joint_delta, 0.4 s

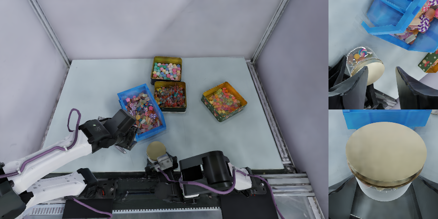R joints 96 127 33 72 76 20, 130 32 19, 94 31 -9, 32 -95 4, 83. L joints -48 61 43 -48 -16 -110, 183 122 134, 48 -13 -87, 79 -38 49, 40. Camera -142 16 859, 53 -2 -85, -3 -100 1

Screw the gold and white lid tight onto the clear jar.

R520477473507521507501 L480249318511319542499
